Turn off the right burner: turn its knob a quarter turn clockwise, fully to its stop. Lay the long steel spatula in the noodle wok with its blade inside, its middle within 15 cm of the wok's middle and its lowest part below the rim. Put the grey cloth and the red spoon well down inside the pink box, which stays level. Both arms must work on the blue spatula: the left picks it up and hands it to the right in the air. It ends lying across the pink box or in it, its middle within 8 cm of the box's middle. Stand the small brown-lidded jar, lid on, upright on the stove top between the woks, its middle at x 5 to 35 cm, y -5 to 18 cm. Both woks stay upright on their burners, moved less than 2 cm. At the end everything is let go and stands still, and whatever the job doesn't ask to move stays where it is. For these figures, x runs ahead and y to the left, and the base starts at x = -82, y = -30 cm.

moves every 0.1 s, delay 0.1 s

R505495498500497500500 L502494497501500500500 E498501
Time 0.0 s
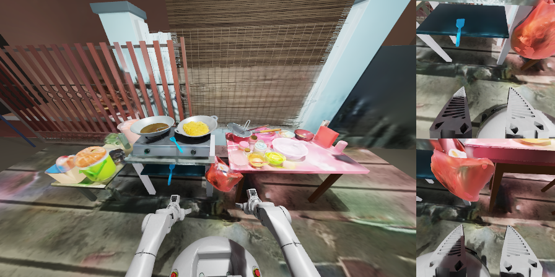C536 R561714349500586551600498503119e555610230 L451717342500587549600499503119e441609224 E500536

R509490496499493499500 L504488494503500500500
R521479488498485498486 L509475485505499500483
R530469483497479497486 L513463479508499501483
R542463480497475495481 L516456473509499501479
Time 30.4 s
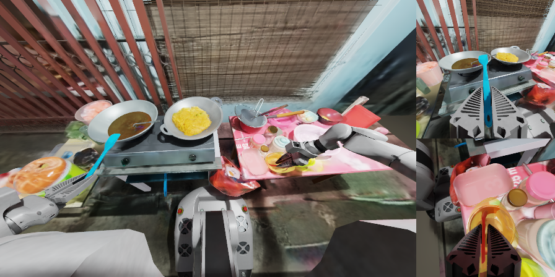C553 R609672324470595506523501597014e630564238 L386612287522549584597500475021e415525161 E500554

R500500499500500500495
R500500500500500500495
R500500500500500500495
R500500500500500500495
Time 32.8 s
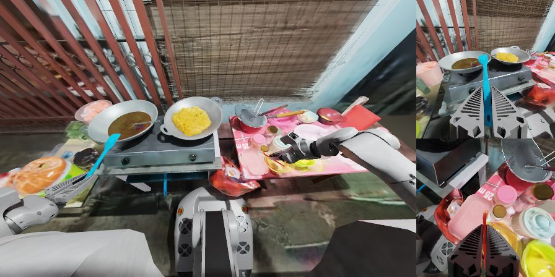C553 R591656330477591535582499557007e619578223 L386612287522549584597500475021e415525161 E500554

R469499510504527505500
R478500508503527503500
R479499506503528502500e471521500
R481499503502524502500e472520499
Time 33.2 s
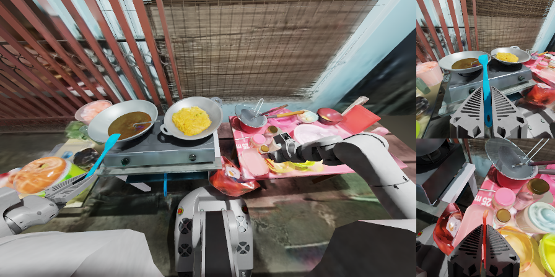C553 R583657333483588544594502534007e610587223 L386612287522549584597500475021e415525161 E500554

R482500499500520502500e475516498
R488498500500513502500e483511499
R495498500500507501500e491505499
R498499500
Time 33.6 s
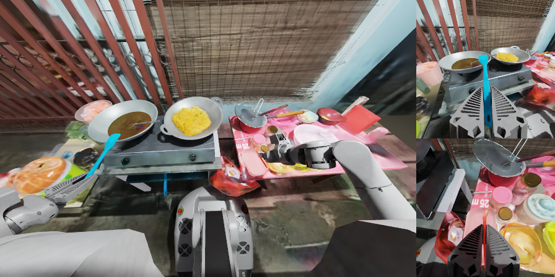C553 R578657333490588547599503515007e604591223 L386612287522549584597500475021e415525161 E500554

hold
R498500499
R498500499
R498500499
hold
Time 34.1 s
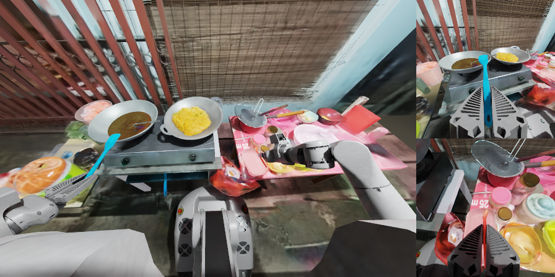C553 R578657333491588547599503514007e604591222 L386612287522549584597500475021e415525161 E500554

hold
hold
R500508500500498500500
R500515501
R504527501500497500500e525481493
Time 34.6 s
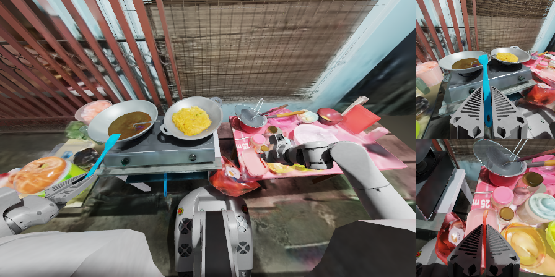C553 R577659333489587547599504515008e605590222 L386612287522549584597500475021e415525161 E500554

R504535501500496500500e527479494
R508533500500497498500
R505527500
R503520501
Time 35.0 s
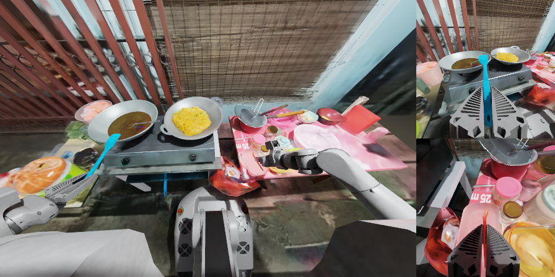C553 R577671334487588547598504520008e611585220 L386612287522549584597500475021e415525161 E500554

R503515502
R503507503
R502501503
R502498503
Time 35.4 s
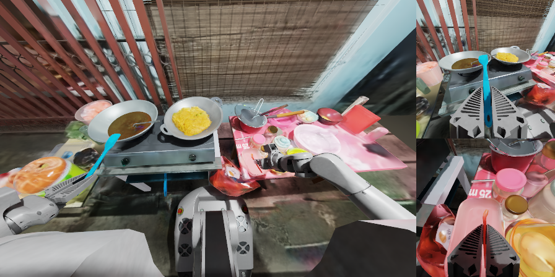C553 R578677333487588546598504519008e611585220 L386612287522549584597500475021e415525161 E500554

R502498502
R502498502
R501499503
R502499502
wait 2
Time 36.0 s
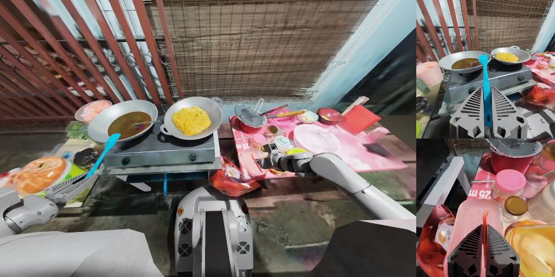C553 R578677334488587547598504520008e611585220 L386612287522549584597500475021e415525161 E500554

R501499500500500500516
R501500500500500500516
R501500500500500500511
hold
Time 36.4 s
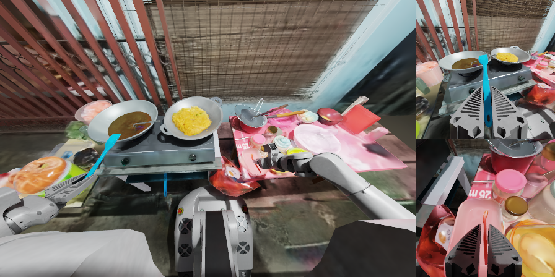C553 R578677334487587547598504520021e611585220 L386612287522549584597500475021e415525161 E500554

hold
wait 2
R500493499
R501486497
R500476490
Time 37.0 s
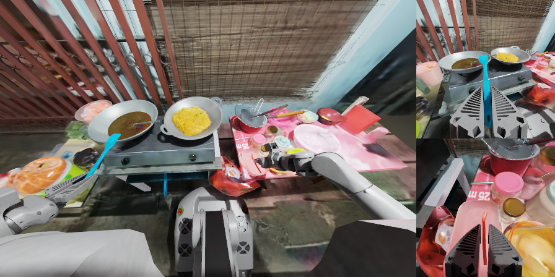C553 R579675334488587547598503519022e612585220 L386612287522549584597500475021e415525161 E500554

R500468486
R502465485500499500500
R505466486501499500500e513482485
R516471490506500501519e513473469
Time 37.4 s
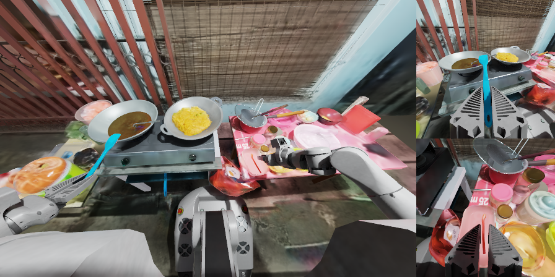C553 R581660332488586549598503519022e614581215 L386612287522549584597500475021e415525161 E500554

R528474496511501500519
R529484494512502501525
R528490495512502502517
R521495495508502501514
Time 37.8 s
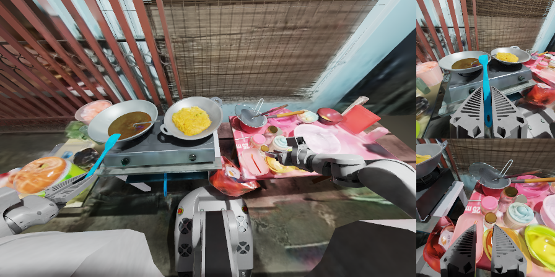C553 R593648334488576564598500518050e617572202 L386612287522549584597500475020e415525161 E500554

R514499495505502501508
R506499498
R502501498
hold
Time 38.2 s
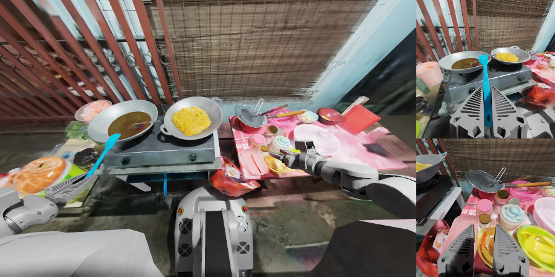C553 R598647333488572569599500517060e615568194 L386612287522549584597500475020e415525161 E500554

hold
R499506505
R498512511
R496519521
R496523529
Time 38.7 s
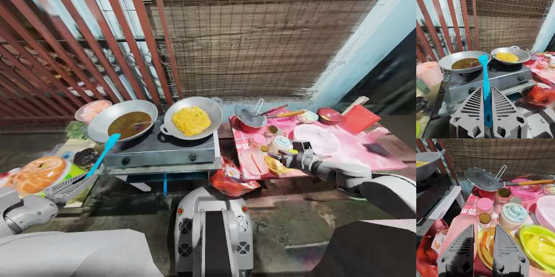C553 R597652335488572568599501517060e615570197 L386612287522549584597500475020e415525161 E500554

R498520530
R500516529
R500514525
R500513523
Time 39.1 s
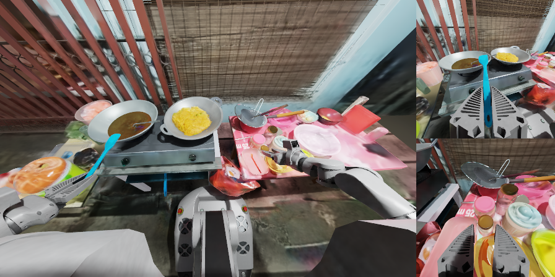C553 R595662344488572568599501517060e614577206 L386612287522549584597500475020e415525161 E500554

R499511519
R499508516
R500503510500500500495
R500499505500500500495
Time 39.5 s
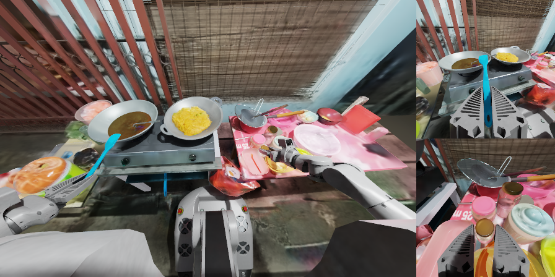C553 R594666350488572569599501516060e613581212 L386612287522549584597500475020e415525161 E500554

R498500501500500500490
R498501500500500500490
R498501500500500500490
R498501500500500500490
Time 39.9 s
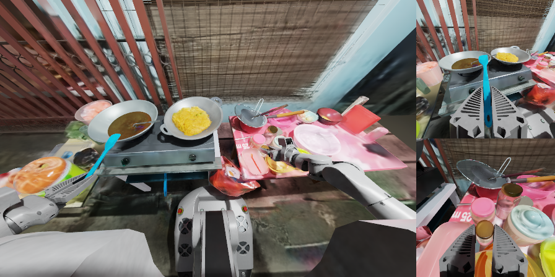C553 R595666351488572569599500516052e614581213 L386612287522549584597500475020e415525161 E500554

R498501499500500500495
R499501499500500500495
R499501499499500500495
R499501499499500500505
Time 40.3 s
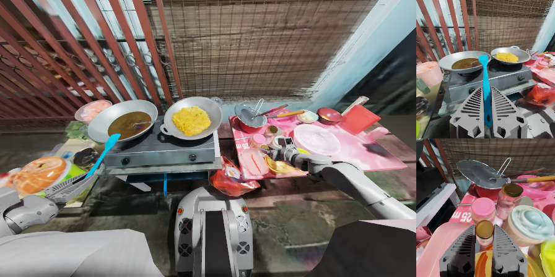C553 R594666351488572569599500516052e613581213 L386612287522549584597500475020e415525161 E500554

hold
hold
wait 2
R499493499
R499486499
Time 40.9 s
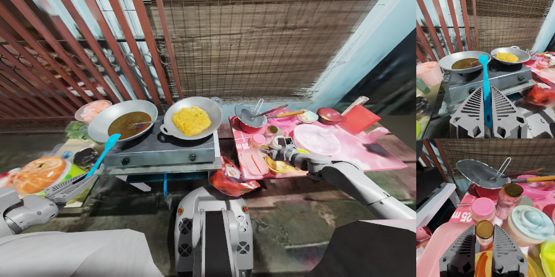C553 R594666351488572568599501516052e614581213 L386612287522549584597500475020e415525161 E500554

R503475502
R503470502
R502465501
R502462500
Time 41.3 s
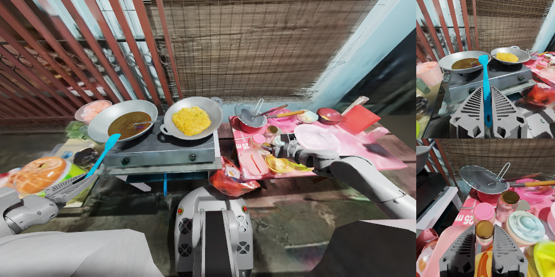C553 R594656351488572568599501516052e615579213 L386612287522549584597500475020e415525161 E500554

R498459499
R494457497501499500500
R477466490502496500500
R462478483502494500500e491503487
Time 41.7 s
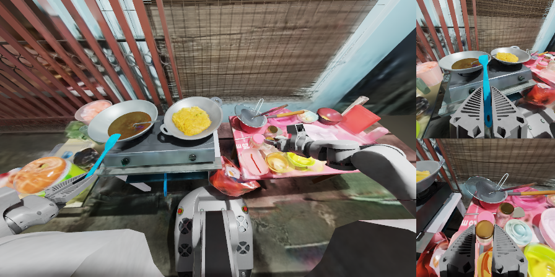C553 R591640350487572568598501518052e617577213 L386612287522549584597500475020e415525161 E500554

R449487476501493500500e487505483
R446489476503493500500
R440492474502492501500
R440491475502492501500
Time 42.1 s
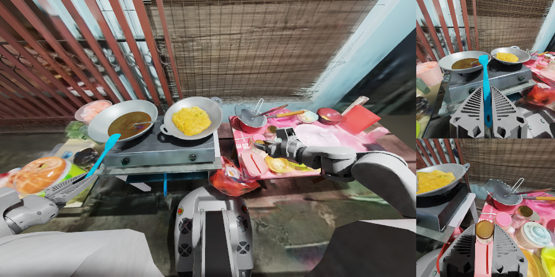C553 R569636339479571567596501529052e614578207 L386612287522549584597500475020e415525161 E500554

R440491479503492500500
R440492482503492500500
R439490488503493500500e488516510
R440490493503493500500e484523519
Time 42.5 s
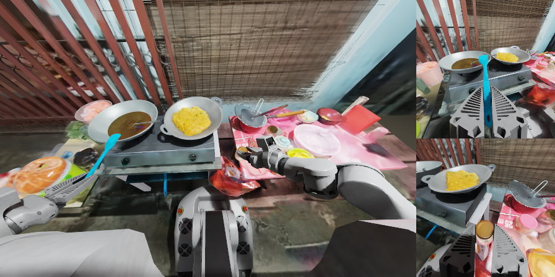C553 R546635328471570565592502539052e611579204 L386612287522549584597500475020e415525161 E500554

R440488500504493500500
R441488503504493500500
R439488508504493500500
R438489511504494500500
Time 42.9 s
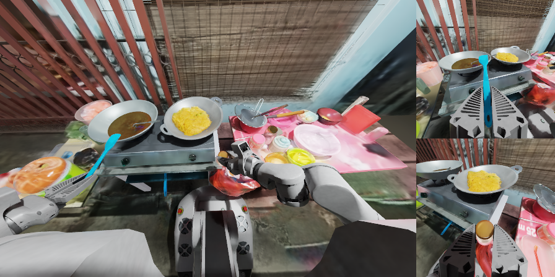C553 R516635320462570561586502551052e601590214 L386612287522549584597500475020e415525161 E500554

R438489514504494500500e455527539
R436490513503494501500e453521537
R435491511503494501500
R434491510502494501500
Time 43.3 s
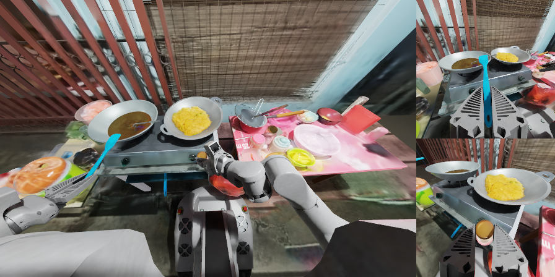C553 R489634319456569557580501560052e582600227 L386612287522549584597500475020e415525161 E500554

R434492510502494501500
R434492510502494501500
R434493509502494501500
R434493509502495501500e455495522
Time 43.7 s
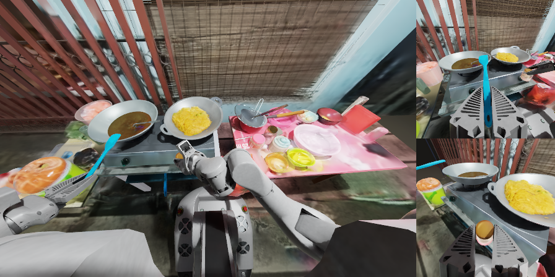C553 R461634319450568553573501569052e563603236 L386612287522549584597500475020e415525161 E500554

R438493512501495502500e457492522
R440493513500495502500
R449494521501497501500
R455494526501498501500
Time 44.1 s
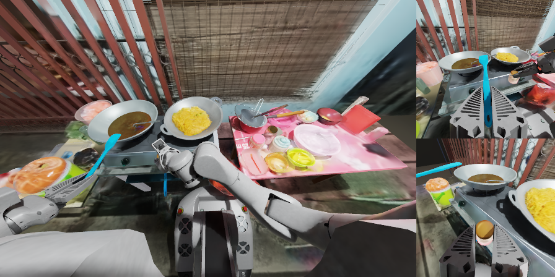C553 R437634320445569548567501574051e547600246 L386612287522549584597500475020e415525161 E500554

R463495533500499500500
R468496537500499500500
R474496542500500500500e482479542
R478496546500501499500
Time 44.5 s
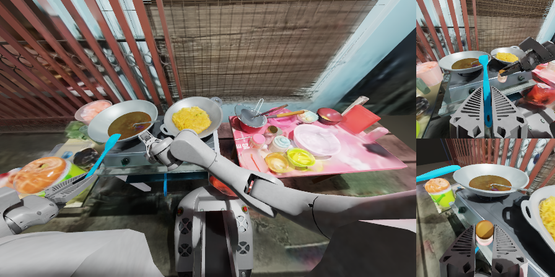C553 R423636331445570545564501577051e536593258 L386612287522549584597500475020e415525161 E500554

R479496545
R479495543500500500500
R486495534e489476529
R490493524501501500500e494481523
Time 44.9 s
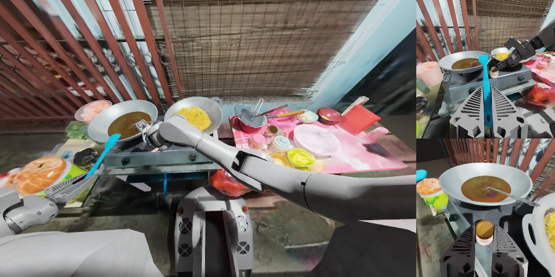C553 R415638344446572544564501577051e530585270 L386612287522549584597500475020e415525161 E500554

R494494514
R498493510
R498495503
R498496502
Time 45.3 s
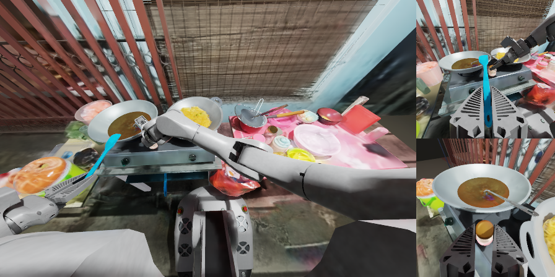C553 R413637349447572545564500576051e529580276 L386612287522549584597500475020e415525161 E500554

R498496502
R498496502
R498497502
R499498502
R499498501
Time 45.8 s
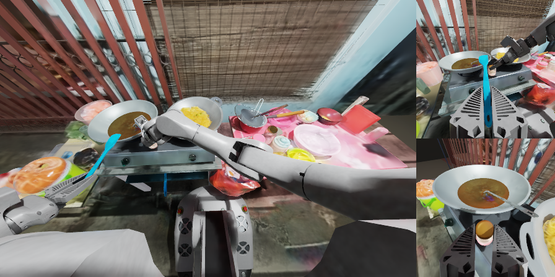C553 R413636350447572545565500576051e529580276 L386612287522549584597500475020e415525161 E500554

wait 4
R500501500
hold
R500503500
R500504500
R501504499e505499506
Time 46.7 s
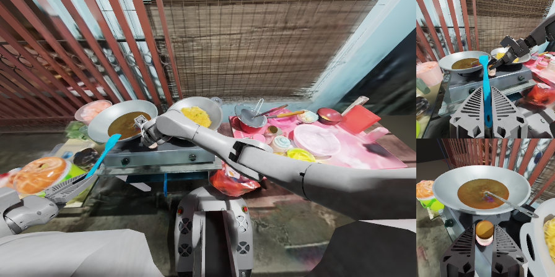C553 R412636350447572545565501576051e529580276 L386612287522549584597500475020e415525161 E500554

R501504500e506498507
R503502504
R502502502
R501503500
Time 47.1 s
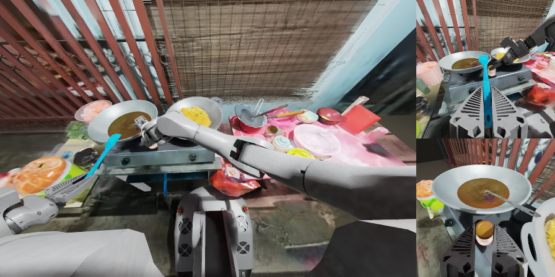C553 R412637350446572545565501576051e530580278 L386612287522549584597500475020e415525161 E500554

R501504500
R501504499
R501504499e505498506
R501505499e505498507
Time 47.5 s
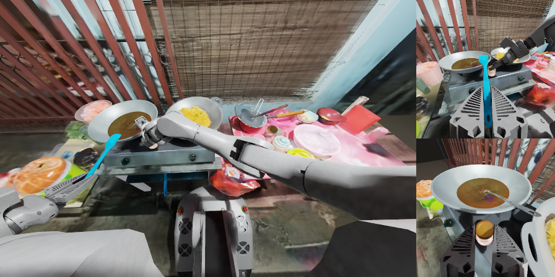C553 R412638350446571545565501576051e530580278 L386612287522549584597500475020e415525161 E500554

R500500500500500500500
R500500500
hold
hold
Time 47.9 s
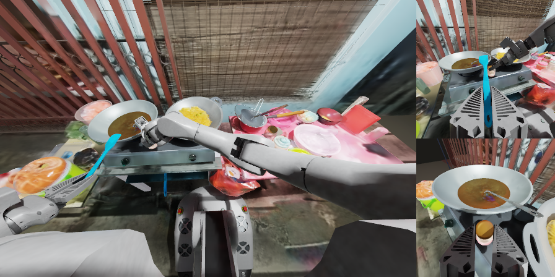C553 R412638350446571545565501576051e531579280 L386612287522549584597500475020e415525161 E500554

R500501499500500500514
R500501499500500500514
R500501499500500500510
hold
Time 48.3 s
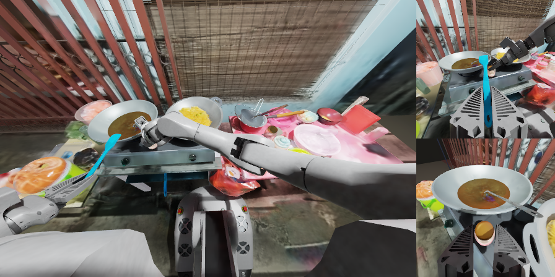C553 R411638350446571545565501576063e531579280 L386612287522549584597500475020e415525161 E500554

hold
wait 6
R504494496
R508489493
R518479486
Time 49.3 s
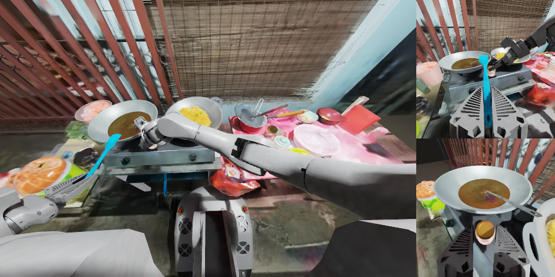C553 R412636349446571545565501576064e532580279 L386612287522549584597500475020e415525161 E500554

R525471480
R532470479
R536473480500498500500
R545480486500497500500e529513499
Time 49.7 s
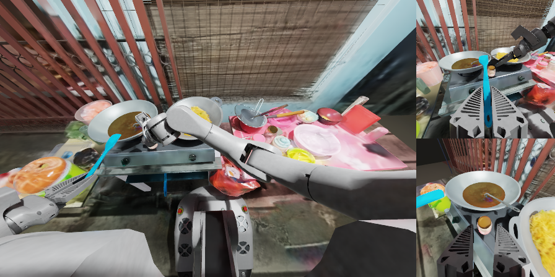C553 R423624342445571545565502576064e538585277 L386612287522549584597500475020e415525161 E500554

R552485491500496499500e538512504
R562490500501496499500
R566494502502495499500
R568498501501495499500
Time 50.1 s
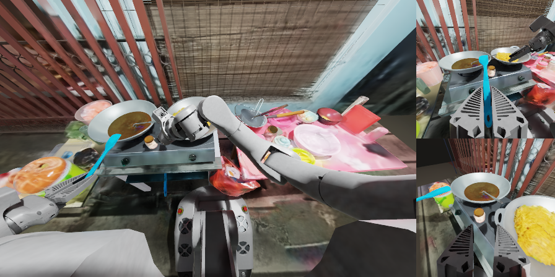C553 R444617339442570542560502580064e554589278 L386612287522549584597500475020e415525161 E500554

R569498501501495499500e576494509
R569498502501495498500e581485508
R572495510502496498500
R570496510502496497500
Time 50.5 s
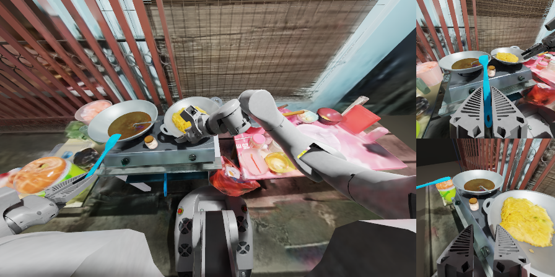C553 R469615339439570537553502585064e581587281 L386612287522549584597500475020e415525161 E500554

R569501510501496495500
R567503513501495492495e566454498
R568502517502495491495e562446498
R569499526503496489491
